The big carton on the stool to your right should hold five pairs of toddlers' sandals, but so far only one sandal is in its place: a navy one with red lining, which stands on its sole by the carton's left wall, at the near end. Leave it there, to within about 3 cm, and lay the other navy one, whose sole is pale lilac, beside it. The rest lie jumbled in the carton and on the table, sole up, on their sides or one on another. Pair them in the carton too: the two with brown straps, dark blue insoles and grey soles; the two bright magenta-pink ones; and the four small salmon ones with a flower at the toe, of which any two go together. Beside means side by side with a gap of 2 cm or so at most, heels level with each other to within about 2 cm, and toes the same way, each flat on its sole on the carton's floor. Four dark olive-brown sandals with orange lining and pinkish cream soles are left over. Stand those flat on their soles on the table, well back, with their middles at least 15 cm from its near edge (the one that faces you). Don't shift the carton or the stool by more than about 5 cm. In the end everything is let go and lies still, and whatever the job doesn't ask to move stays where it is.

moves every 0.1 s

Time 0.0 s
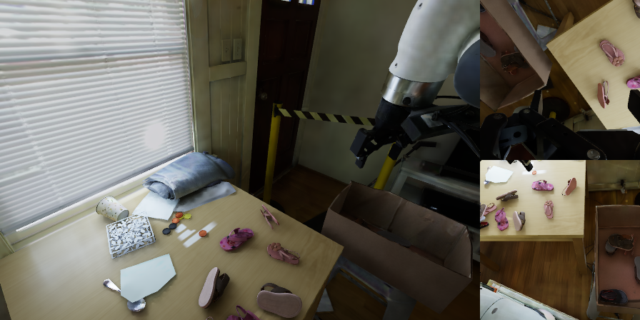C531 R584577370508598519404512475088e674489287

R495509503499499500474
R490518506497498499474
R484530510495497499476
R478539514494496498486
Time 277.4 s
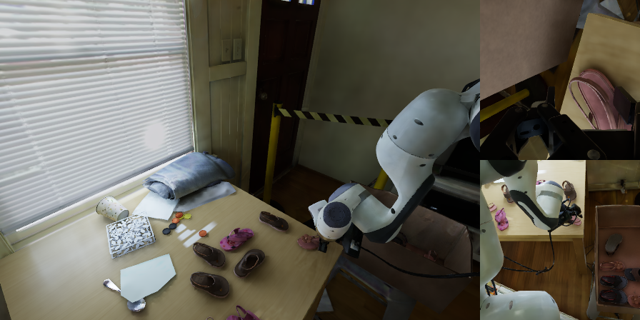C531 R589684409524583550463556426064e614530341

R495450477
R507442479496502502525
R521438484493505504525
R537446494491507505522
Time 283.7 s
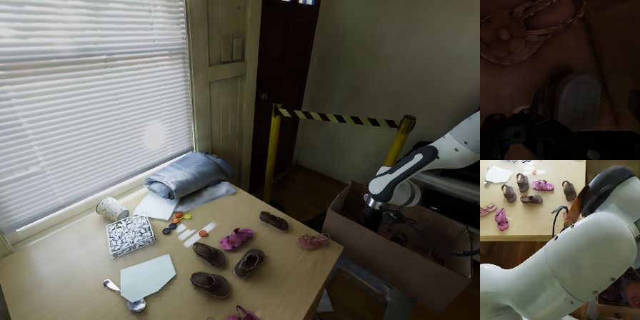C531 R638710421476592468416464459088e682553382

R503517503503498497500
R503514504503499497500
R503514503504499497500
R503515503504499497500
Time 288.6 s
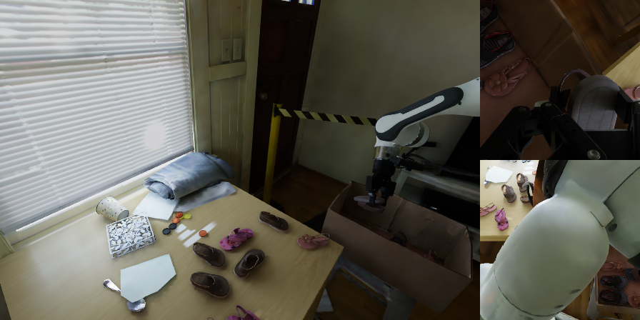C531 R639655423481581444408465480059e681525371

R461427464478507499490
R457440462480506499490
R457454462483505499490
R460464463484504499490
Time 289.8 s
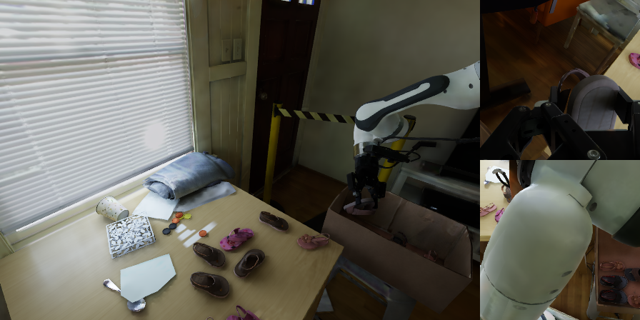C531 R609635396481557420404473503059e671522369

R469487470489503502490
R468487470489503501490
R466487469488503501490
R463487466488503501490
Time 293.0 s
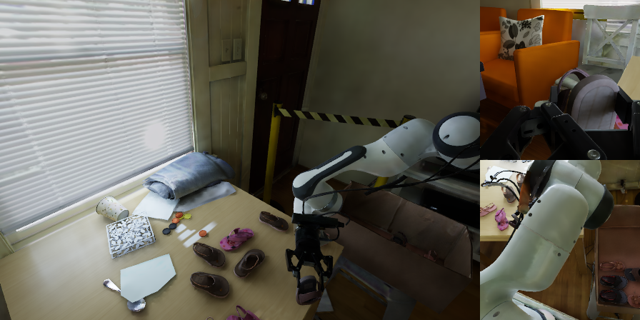C531 R553660341483511402402501517059e639564376

R487490503494502503490
R487491502494502503490
R488489502494502503490
R489487503494502503490
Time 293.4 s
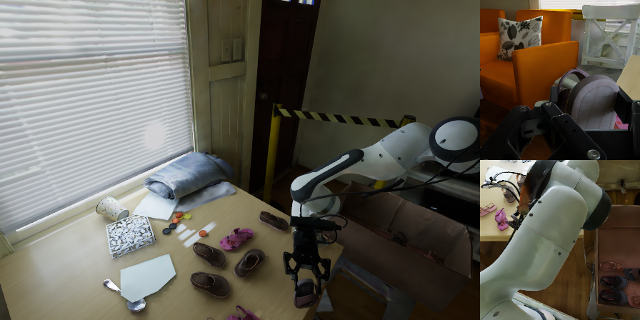C531 R552662340483510402402502518059e638566376

R491485505495502503490
R492484506495502503490
R493483506495502503490
R493483506495502503490
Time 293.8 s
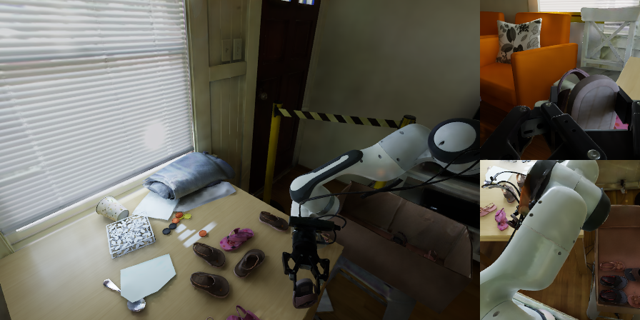C531 R550661340482508402402502518059e638567376

R495486505496501503490
R497491503498501502490
R499496501
hold
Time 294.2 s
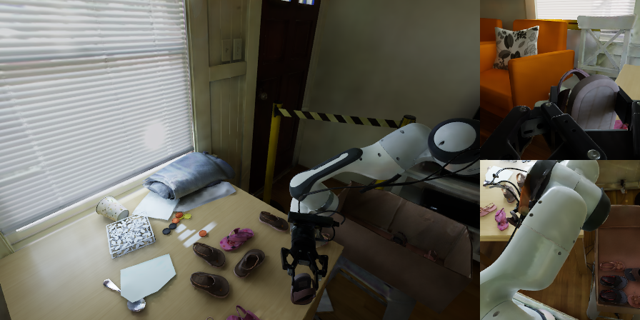C531 R549658342481506402402501519059e638567376

hold
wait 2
R498507504
R495514509
R492522516
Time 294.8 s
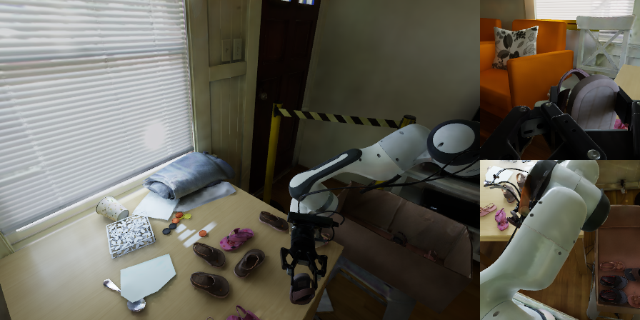C531 R548659343480505402402500520059e637569376

R490528521
R493526527503499499490
R497523532507499498490
R502517537510498496490
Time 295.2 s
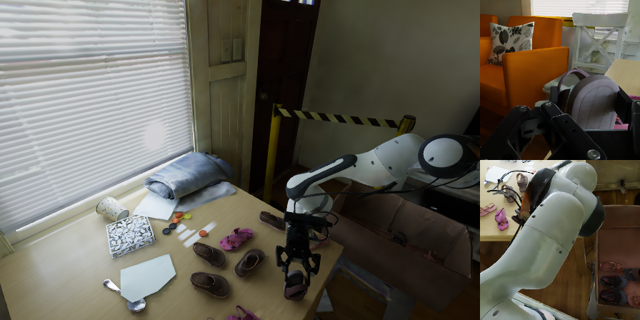C531 R546664349479506402402498521059e635576374

R506512541513498495490
R508513545516498494490
R511515545517498494490
R513517545519498494490
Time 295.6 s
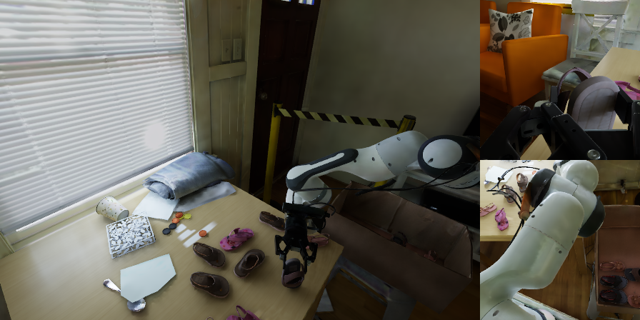C531 R546664359479514403402498521059e635576374

R514520545520498493490e494486498
R515525546521498492490
R515530546522498492490
R514535545523499493490
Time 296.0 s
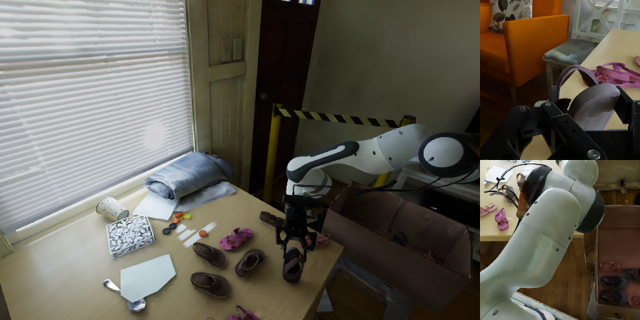C531 R548665368480526405402498520059e634573374

R514542545524499493490
R513548542524500493490
R512552538523500493490
R510553532522500494490
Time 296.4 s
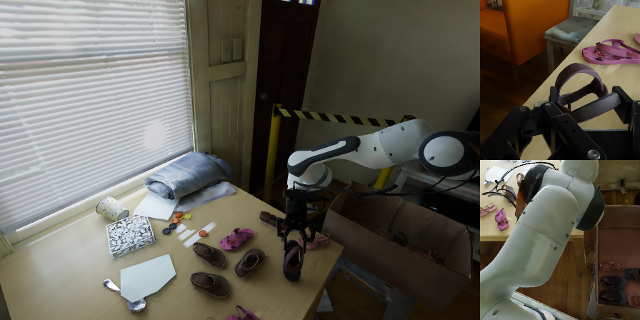C531 R550668377481537409402499520059e634571374

R509554525521499494490
R507553519519499495490
R506552515518499495490
R505551511516499495490
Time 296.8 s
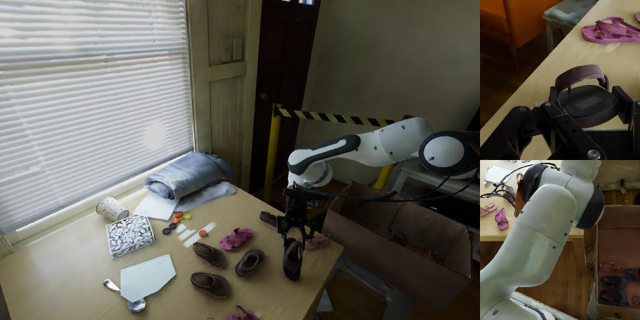C531 R552671383481546413402499521059e634571374

R505550508515498496490
R504549505514498496490
R504548503513498496490
R504545499512498497490
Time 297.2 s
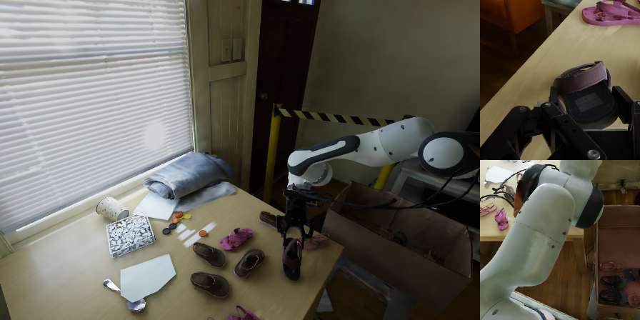C531 R552675387482552417402499521059e633571373

R503541496509498497490
R503537493507498497490
R503534491506498497490
R503533490506498498490
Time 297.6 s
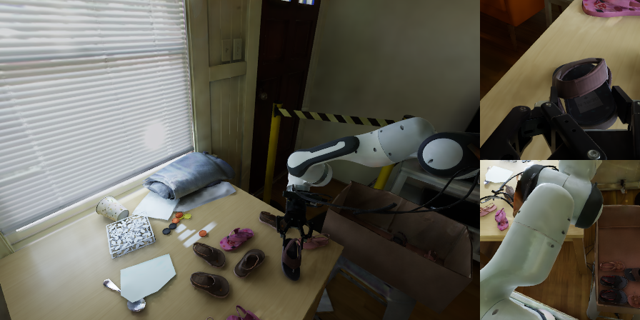C531 R552677388482555418402499521058e633571373

R503532490505498498530
R503531490505498498530
R503531490505498498530
R504526492504498498522
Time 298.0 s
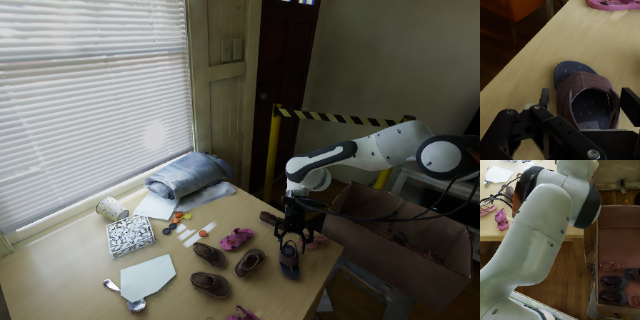C531 R552683385484557419402499519079e632572372

R505514499503499498514
R505504505502500499505
R503496508
R502494507
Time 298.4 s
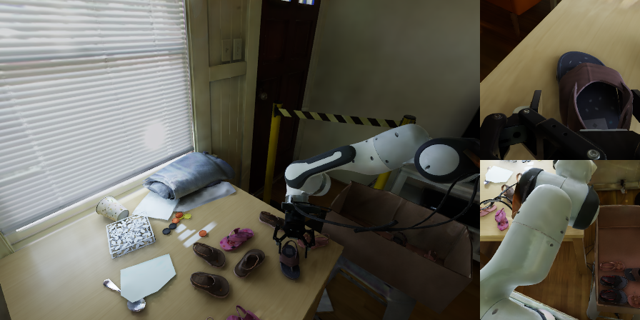C531 R553687384485559420402500518088e631573372

R501493505
R500493503
R499494501
R499496499
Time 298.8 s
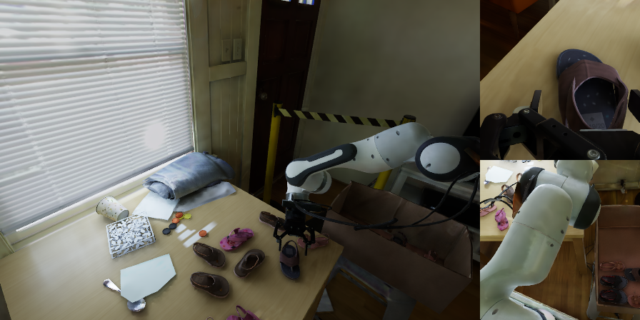C531 R553686386484559421402500519088e632573372

R500497497
R500498496
R500499496
R500499496
R500499497
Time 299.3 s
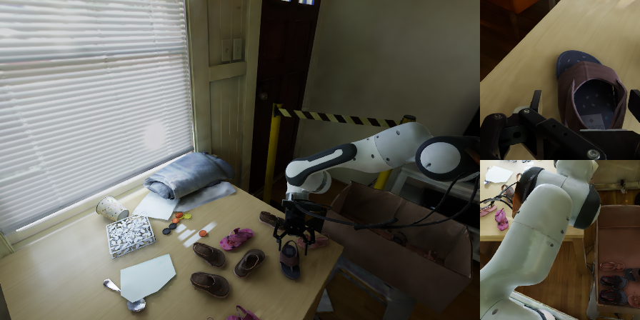C531 R553685386484559421402500519088e632572372

R501499498
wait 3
R501494507503500499500
R503489513507501498500
R504479522513501497500
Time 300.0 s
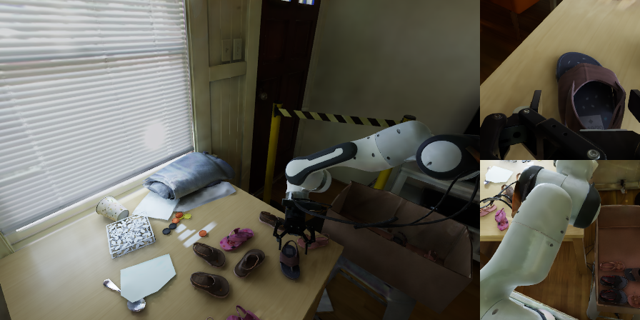C531 R553684387485561422402500519088e632570372

R505471528519501496500
R500466514522501494466
R495464496523502492466
R491468476522503491469
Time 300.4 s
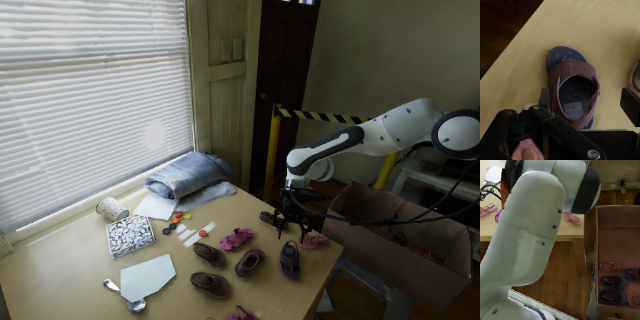C531 R550674391486574434402500521071e631554370

R490473464520503491479
R492477460519504491488
R493480461518505492500
R493482463517505493500
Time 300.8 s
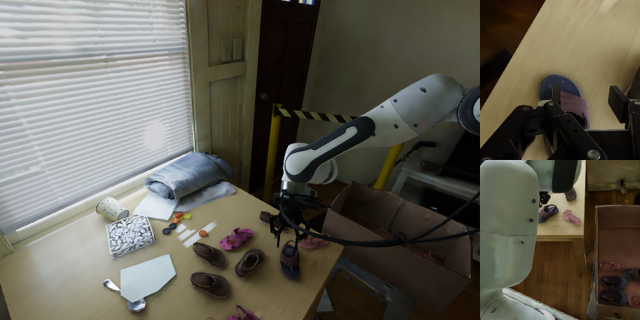C531 R544667378490584447403504525054e627536361

R491482464516505494500
R494487476513504496500
R491488476513504496500
R488490475513504497500
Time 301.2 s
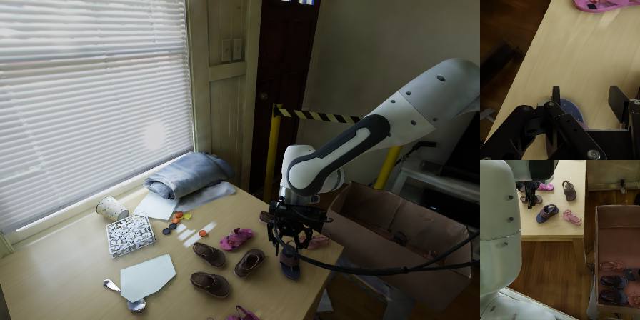C531 R541663368493590457404506529054e625526351

R484490470515505496500
R486492476512504498500
R483493474512504498500
R482495473513504498500
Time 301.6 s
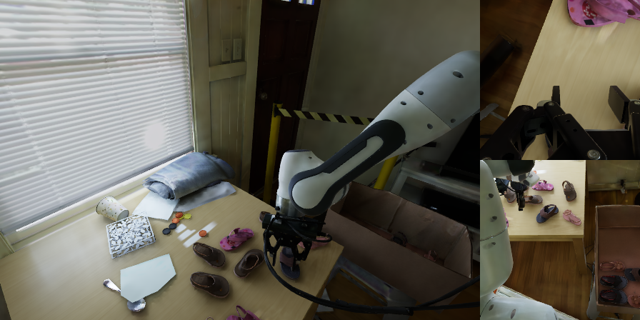C531 R537661358495594466406507533054e622522343

R479496470514505498500
R482497476511503499500
R480498473511503499500
R479501473512504499500
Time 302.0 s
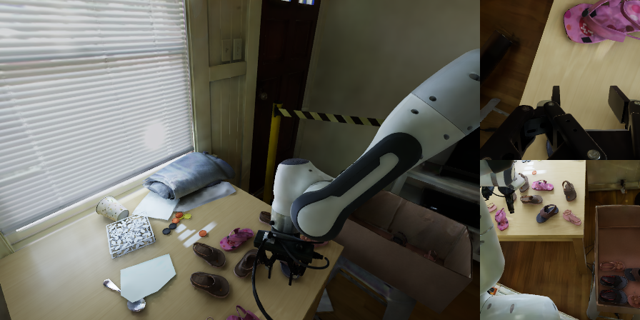C531 R533661348498597475407507537054e618519335

R477503469514505499500
R480502476511504500500
R479502473511503500500
R479502476510503500500
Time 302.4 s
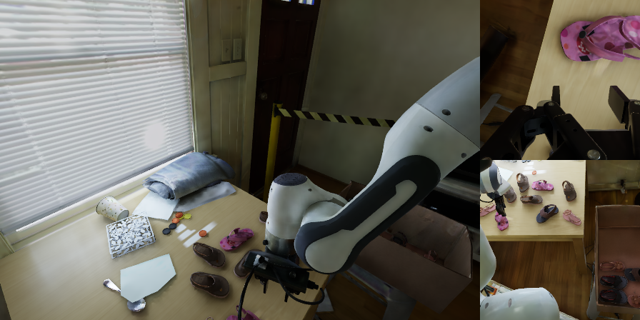C531 R529663338500599485409506541054e614519326

R478503478510503500500
R480503482508502501500
R479503485507502502500
R479503488507502502500
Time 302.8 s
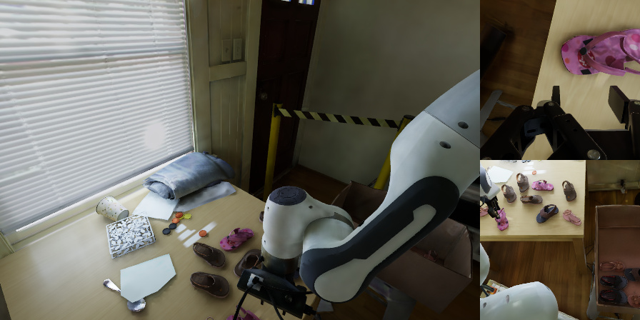C531 R527663331501600492410505544054e612519319

R480504491506502502500
R480505491505501502500
R479505492505500502500
R480505495504500502500
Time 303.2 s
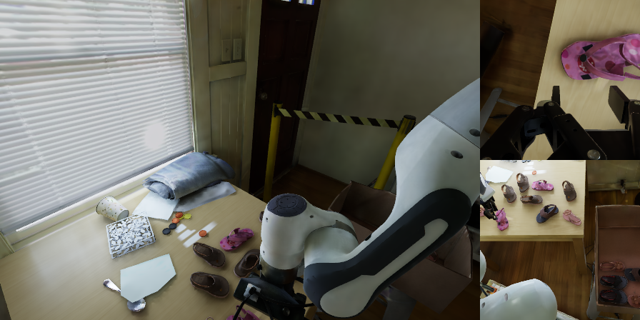C531 R526663328502600496411503546054e611519316

R480506495504500502500
R480507494504500502500
R479508493504500502500
R480508494503499502500
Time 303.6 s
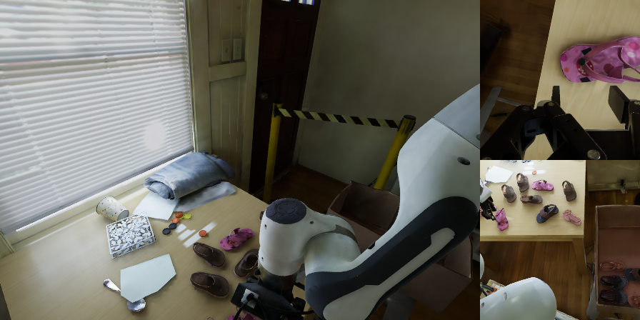C531 R525663326502600498412502547054e610520314

R481507496502499502500
R483507499
R483506501
R484506501
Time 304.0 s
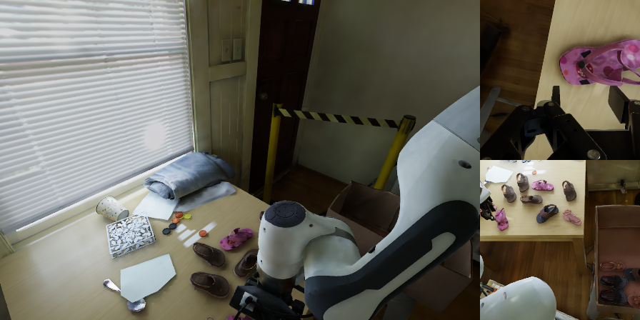C531 R524663326502600499412502547054e610520313

R484506500
R486506499
R490505499
R493503500
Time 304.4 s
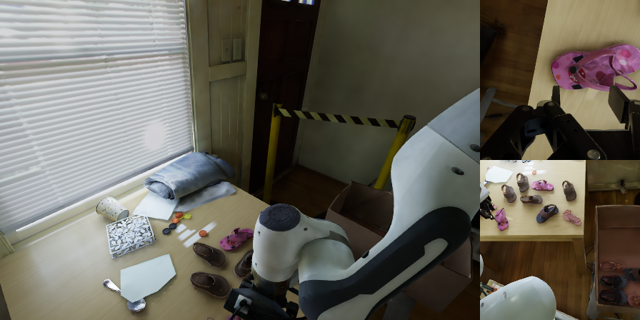C531 R521665325501600500411501546054e608522313

R497501501
hold
R501498501
R502498500
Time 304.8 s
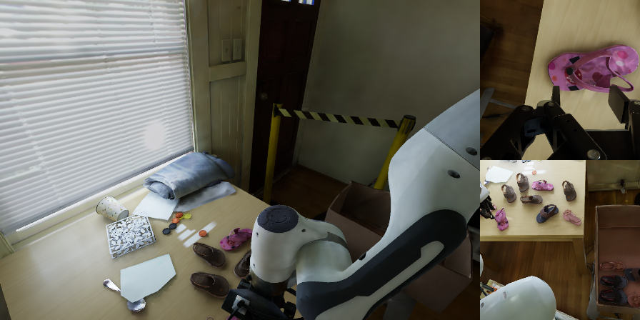C531 R520665326500600500411500546054e608523312

R502498499
R502498499
R502498499
R502498499
R502498499
R502498499
R502498499
R502498499
R502498499
R502498499
R502498499
R503499499
R502499499
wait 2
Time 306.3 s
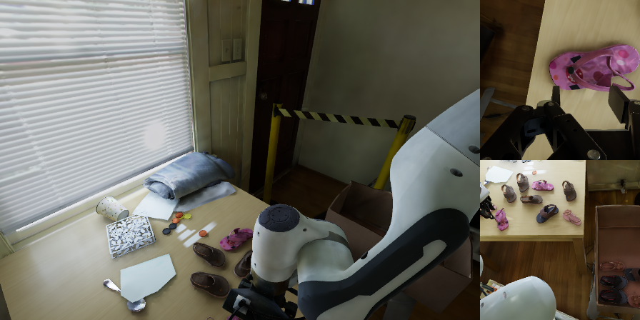C531 R520665326500600500411500546054e608523312

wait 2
R500509500
R500518501
R500529501
R498539502
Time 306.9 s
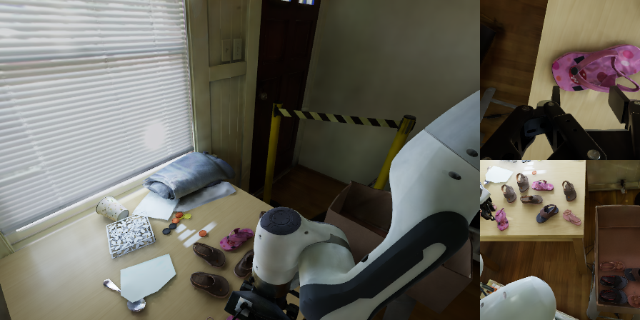C531 R522667325501600500411500546054e607524312

R496542502
R494540502
R492536503
R489532503
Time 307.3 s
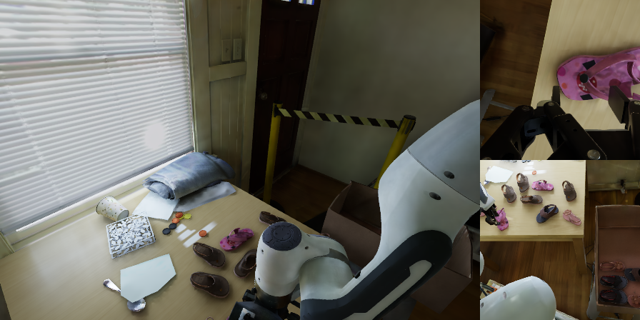C531 R523677325501600500411501546054e604528313

R488525503
R488523503
R489521503
R490521503
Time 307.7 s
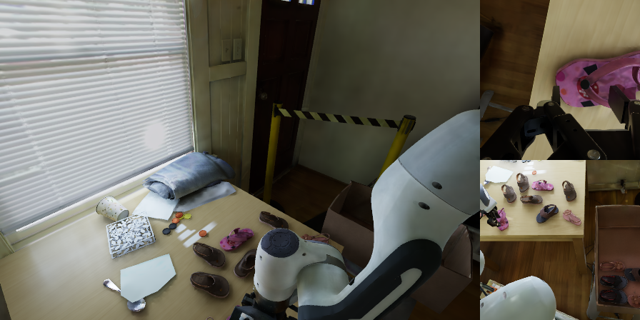C531 R523681325501600500411501546054e602532313

R490521503
R490518503
R490518503
R490518503
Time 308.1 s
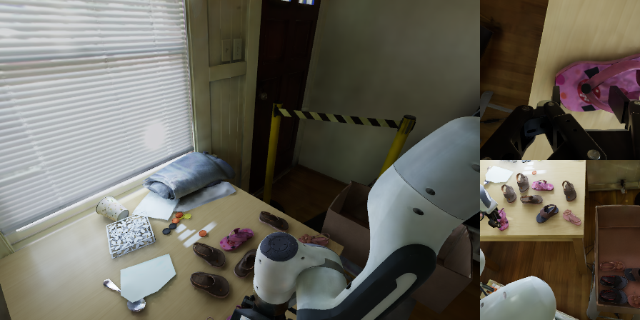C531 R523683325501600500411501546054e602534313

R491518503
R491516503
R491514503
R491512503
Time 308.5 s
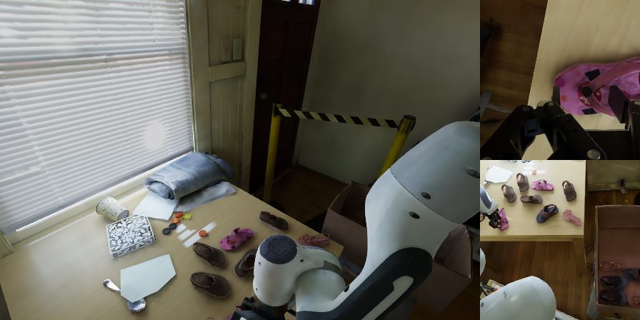C531 R523685325501600500411501546054e601535313

R491511503
R492510503
R493510503
R495508502500500500460
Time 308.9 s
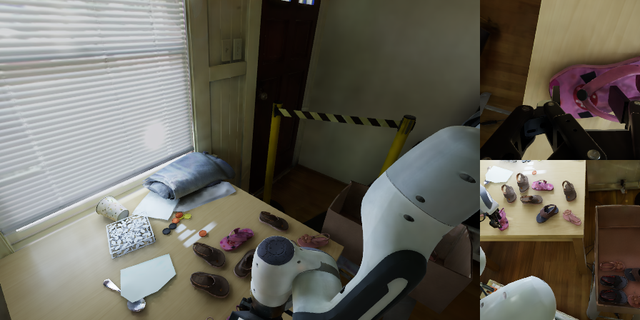C531 R521687326500600500411500546053e600537313

R497504501500500500460
R498501500500499500460
R500498499500499500460
R501497499500499500467
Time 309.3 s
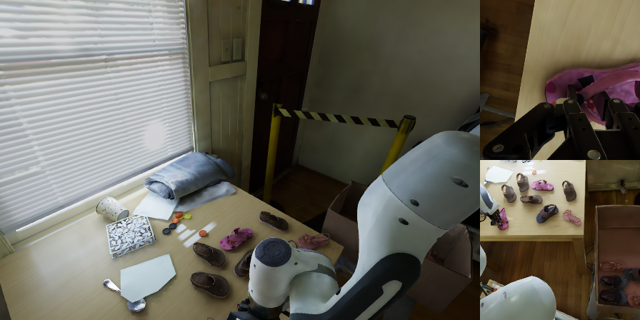C531 R520688326500600500411500546023e599539314

R502498499500499500477
R502498499500499500478
R502498499500499500478
R502498499500499500479
R502498499
R502498499
R502498499
R502498499
R502498499
R502498499
R502498499
R502498499
R502498499
R502498499
R502498499
R502498499
R502487499
R502476499
R509462505
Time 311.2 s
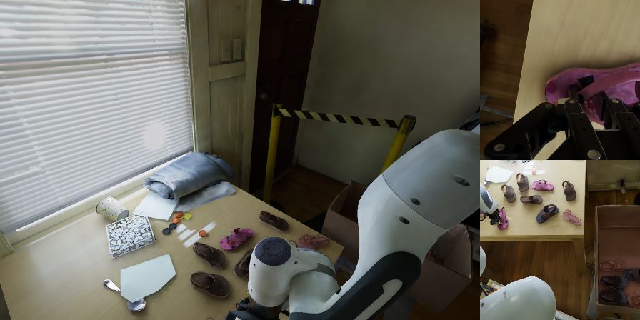C531 R519686326499600500411499546021e600537314

R517450510
R533445520500506498490
R547444529500512498490
R554450532500515498490
